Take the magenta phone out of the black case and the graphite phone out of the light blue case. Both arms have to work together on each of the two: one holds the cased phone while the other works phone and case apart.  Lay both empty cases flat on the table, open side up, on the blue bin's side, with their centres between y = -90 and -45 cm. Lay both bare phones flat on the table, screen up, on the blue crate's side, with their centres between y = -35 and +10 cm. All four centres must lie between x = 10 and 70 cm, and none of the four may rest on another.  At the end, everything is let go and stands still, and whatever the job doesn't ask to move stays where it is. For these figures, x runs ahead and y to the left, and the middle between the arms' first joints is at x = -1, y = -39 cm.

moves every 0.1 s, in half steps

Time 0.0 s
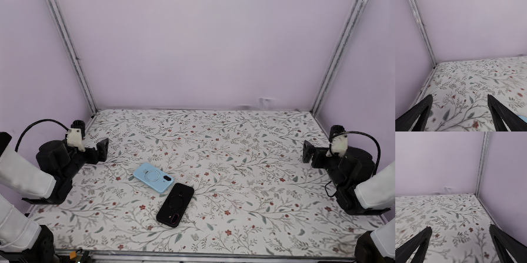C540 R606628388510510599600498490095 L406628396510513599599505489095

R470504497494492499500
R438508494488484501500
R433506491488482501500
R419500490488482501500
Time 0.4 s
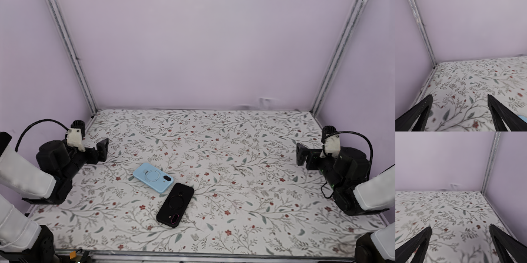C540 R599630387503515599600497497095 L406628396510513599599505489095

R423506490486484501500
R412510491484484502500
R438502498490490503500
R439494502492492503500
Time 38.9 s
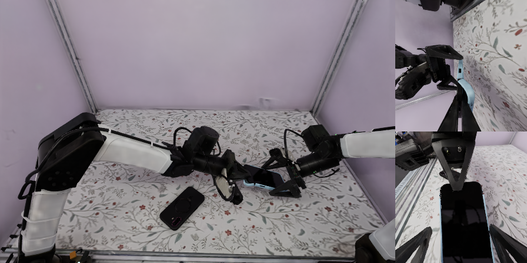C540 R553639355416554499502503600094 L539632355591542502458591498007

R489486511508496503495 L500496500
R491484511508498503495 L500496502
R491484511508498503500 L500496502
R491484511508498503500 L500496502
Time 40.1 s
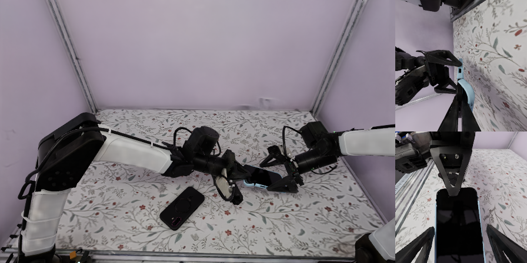C540 R552637357416554500500500600085 L539632354591542502458591498007

R501500494498500500460
R501500494498500500460 L500496502
R500500496500500500460
R500500496500500500460
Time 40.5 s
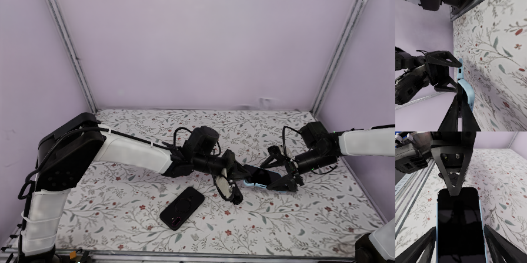C540 R552637357416554500500500600076 L539632355591542502458591498007

R500500496500500500460 L500496498
R496510498499500492490 L502492498
R492520497498500482490 L504490498
R490530497499498474490 L504486500
R488538499500498466490 L506482501500500500493
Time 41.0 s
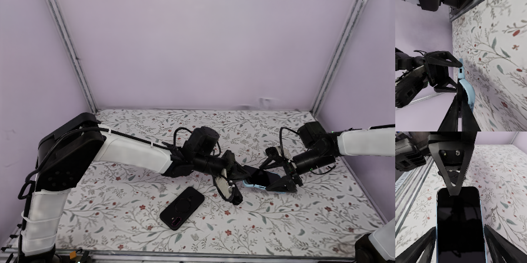C540 R551639356419558499500501600076 L539633354590543502457590497007

R488544499500498462490 L510474505
R488546501498498462490 L512468505
R492536503497500472490 L483462510
R496526504496502481490 L454458515
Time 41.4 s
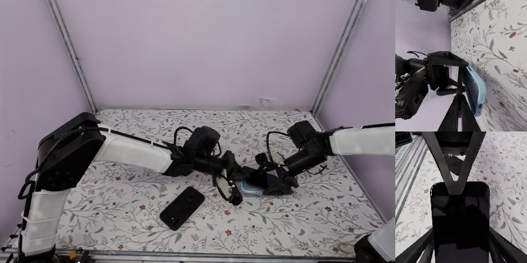C540 R549643355428570498497500600076 L538633354589545501455589496007

R501516512497502488490 L427458525505496494493
R508516519497504490490 L408458535505492494493
R517520528497504486490 L401464548505488494493
R524532521496506483490 L421476544502490498493
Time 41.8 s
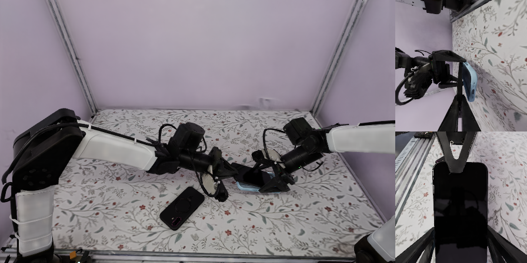C540 R547642357428569498495499600076 L527629356590543502457590495007

R528536523496506481490 L422488550504486498493
R523532529496504483490 L422496556504484500493
R523532534496504481490 L407502565506478501493
R521528530496504483490 L421500562504478502493
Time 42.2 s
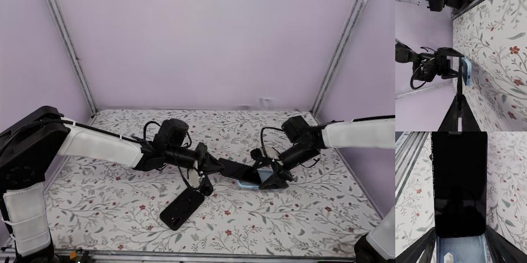C540 R548643361430572498496499600076 L519628359591541503459591494007

R521530534496504483490 L421506566504476502493
R520530542495502485490 L421514562504476504493
R516532562499502486490 L414518551502480504493
R517528554501502488490 L432514537502486504493
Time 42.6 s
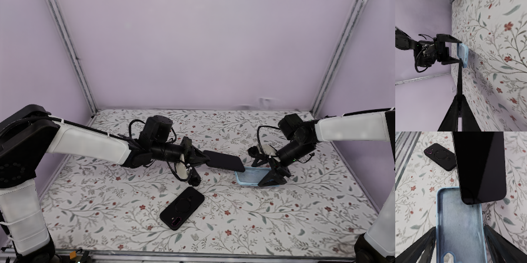C540 R549646366434575496496502600076 L507629369590541516460591490007

R517528554501502488490 L429516541502486504493
R516530556501502488490 L429520541502486504493
R513536568501502486490 L415528546500484504493
R515534554501502488490 L430526537498488504493
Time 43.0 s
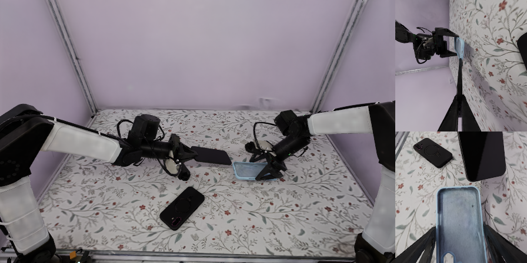C540 R549648374435576496496502600076 L497631377587542524460591487007

R517536546501502488490 L432522535500490502493
R516538540501500486490 L438514534502492500493
R515542548499500486490 L430518539502492498493
R516538542501502486490 L441516530502492500493
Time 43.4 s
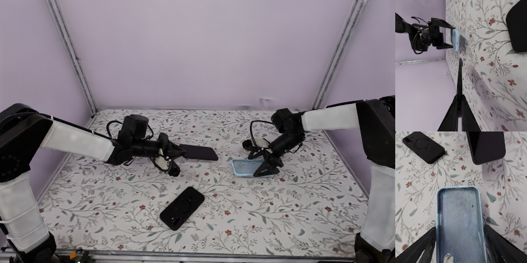C540 R548651380437578496495501600076 L487634384585543531460590483007

R517540532499502488490 L442520532502492498493
R518540524499502486490 L445526530500494498493
R515540526501502486490 L436534536500492500493
R516538524501502488490 L442536532498494500493
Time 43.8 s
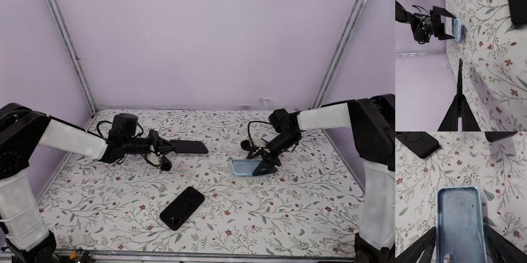C540 R549654382439579495495502600076 L478635390583541538463591483007

R516536518501502488490 L451548525496494502493
R514532518503502490490 L462554514494496501493
R512530519503502490490 L465554510494496501493
R512530519503502490490 L465550510494496501493
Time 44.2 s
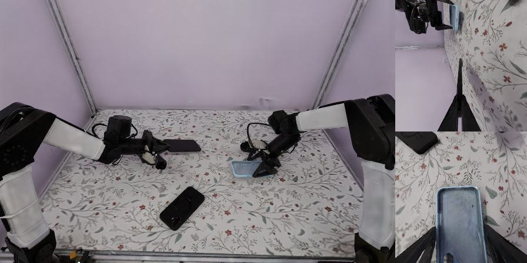C540 R549656382440580495496503600076 L473639395581541542464591481007

R510528519503502492490 L469544511496496502493
R510526519505502492490 L479536504
R510522519505502492490 L484536498496500502493
R510520519505502492490 L486540497494500501493
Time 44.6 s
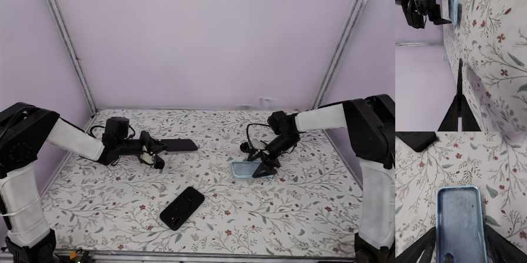C540 R549657382441580495496504600076 L470640397580540544465592481007

R510520517505502492490 L484544496494498501493
R510520517505500492490 L484548498492496503493
R509518515505500494490 L482548498494496503493
R509516513 L484542498494496503493
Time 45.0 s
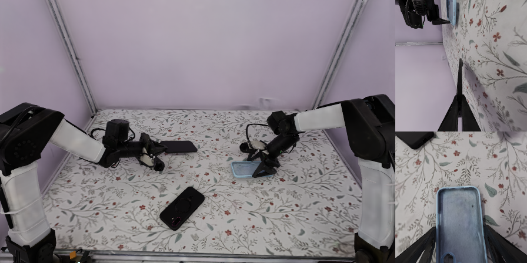C540 R550658383442581495496503600076 L470643397580540544465592481007

R507512509 L484536498494496503493
R507510507 L484532498494496503493
R507510507 L486530499494496503493
R506508505 L486532499492496503493
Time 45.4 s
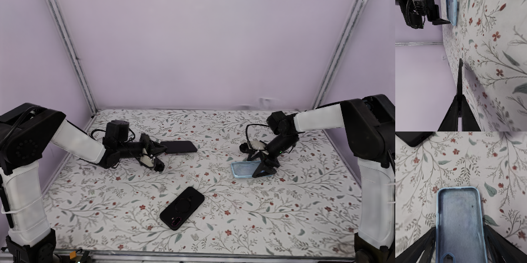C540 R550659384442582496495502600076 L470644397580539545465592482007

R506508505 L484532498492496503493
R506508505 L486532497492496503493
R506506503 L490522497494498503493
R506506503 L498508500
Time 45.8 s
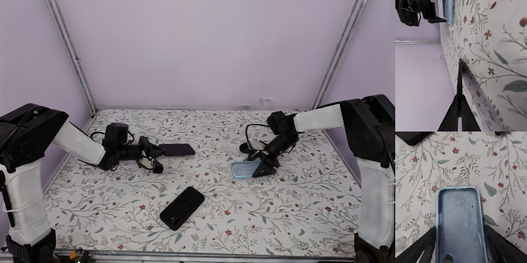C540 R550659384443582496495502600076 L468647397579541545464591479007

R504506502 L500504500
R504506502 L500504500
R504506502 L500506500
R504504502 L500504500
R504504502 L500504500
R504504502 L498504500
R504504502 L498504500
R504504502 L500504500
R504504502 L500504500
R504504502 L500504498
R504504502 L498504498
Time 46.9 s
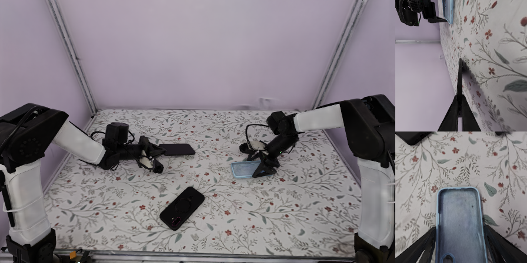C540 R550659384443582496495501600076 L468647397579542545464591479007

R504504502 L498504498
R504504502 L498504498
R504504502 L498506498
R504504502 L498504498
R504504500 L498504498
R504504502 L498504498
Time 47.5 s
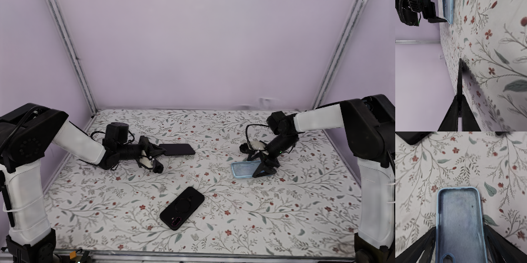C540 R550659384443582496495501600075 L468647397579542545464591478007

R502502500 L498506498498500500540
R500498498 L498508498498500500540
R500498498498504498520 L500508498500500500540
R500498498498502498520 L504498502504500496540
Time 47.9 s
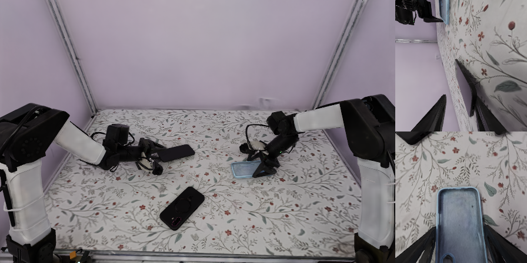C540 R550659385443582497495500600084 L467650396578545543463589474056

R500498500498502498519 L506492505508500497540
R497494494 L506490505509500495531
R493466491501502506500 L506488505511500495510
R493442491507502507500 L506488505511500495505
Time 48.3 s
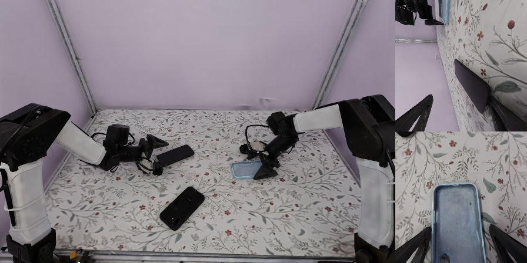C540 R551661385445583498495500600094 L467650396578545543463589475094

R491414487505502507500 L506494503508500497500
R491386485501502506500 L506496503508500497500
R492384479495500506500 L504496502508500497500
R493380473492502503500 L491496493508500497500
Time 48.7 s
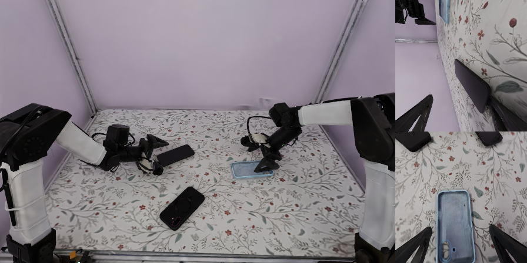C540 R551650387444583501495495600094 L467650397578544544463590475094

R496382461488502503500 L477496486506500497500
R497394453484502502500 L470496481506500497500
R496416457486500503500 L459478472498498496500
R496442461488500503500 L451460465490496497500
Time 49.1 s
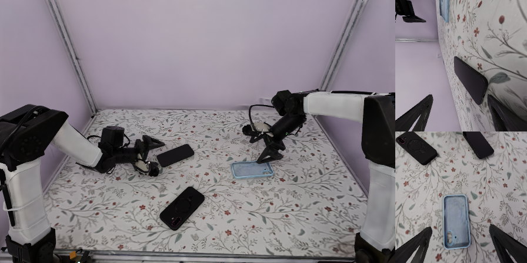C540 R551639386444583500496497600094 L462650395578543545464590475094

R496464461488500503500 L461432466486496497500
R494468465492500503500 L477404471486498495500
R493468473494500503500 L494402477491500493500
R493468475496500504500 L504402482487500491500
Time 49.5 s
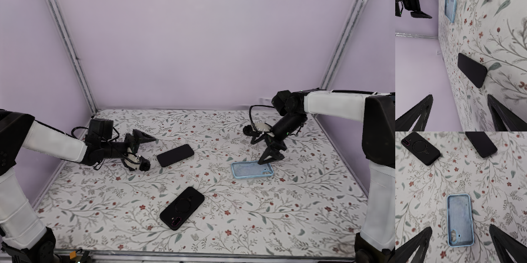C540 R551639384445584497496501600094 L457640392576547545464588469094

R494468479495502506500 L507400491483496490500
R493474485 L510424483475488489500
R493484491 L515444471467482489500
R492496495 L521474456461474488500
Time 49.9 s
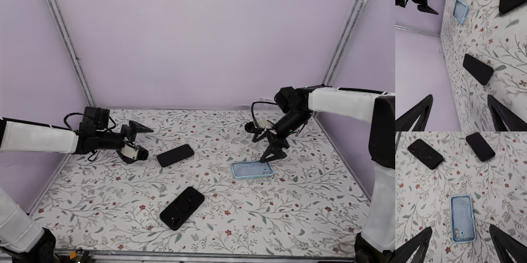C540 R551634383444583498497501600094 L457631391575549544468585459094

R494504497 L525494448459470490500
R496506500 L532500445459468490500
R496506500 L528506441459464490500
R498508500 L526510440459460488500
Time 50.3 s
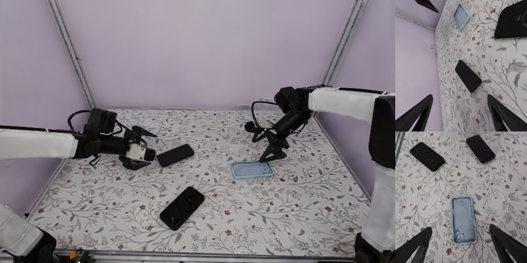C540 R551634382443582497497502600094 L461632382570558542477574437094

R498508502 L524512442461458488500
R500508502 L524512444461456488500
R500508502 L523510448463456488500
R500508502 L523510448463454486500
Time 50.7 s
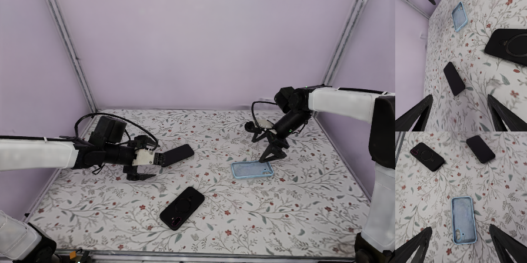C540 R551634382443582497497502600094 L466635373564565541490560421094

R500508502 L523512448463454486500
R500508502 L523512448463452486500
R500506502 L523510448465450484500
R500504502 L523512448465450484500
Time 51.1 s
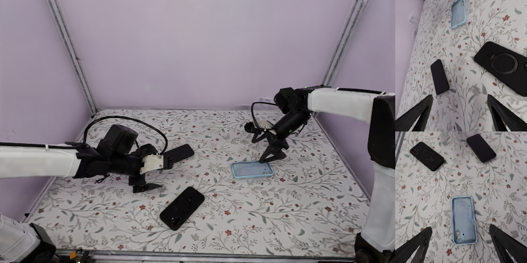C540 R551635382443582496497502600094 L470639364557572540507544411094

L523512450465448484500
L523512452465448484500
L523512452467446485500
L525512452467446485500
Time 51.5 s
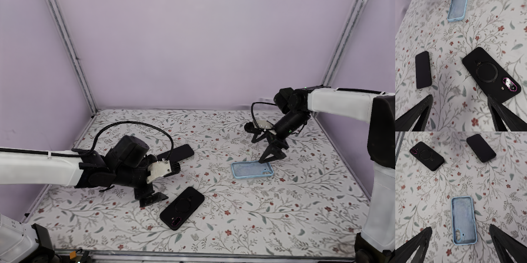C540 R551635382443582496497502600094 L472642356552577538524530408094

L529512455469446485500
L531516457469446485500
L532512463471446485500
L530500479480456484500
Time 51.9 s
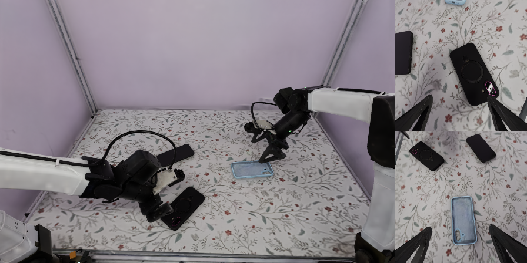C540 R551635382443582497497502600094 L474648346544583535543515411094

L529492487484458482500
L529490491488462483500
L531492489489466485500
L531492487491472485500
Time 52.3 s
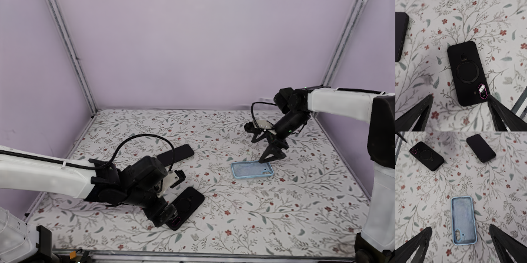C540 R551635382443582497497502600094 L476650343539586534559505419094

L529492493491474485500
L527492495491472485500
L528494497491472487500
L529494495491472487500
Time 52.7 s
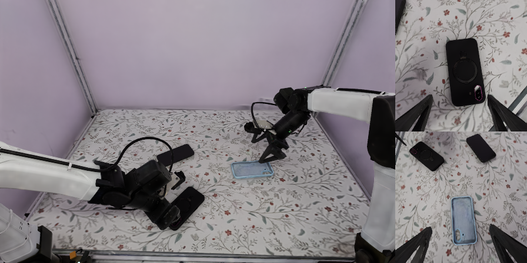C540 R551635382443582497497502600094 L477652341537587532568499426094

L528490499493478487500
L524486502499484488500
L524482504503490488500
L524482504505494488500
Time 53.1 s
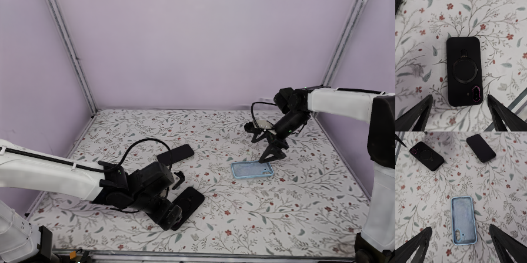C540 R551635382443582497497502600094 L477653340535588531573496431094

L523482506505496488500
L523482506505498490500
L523482506507498491500
L521484506505500490500
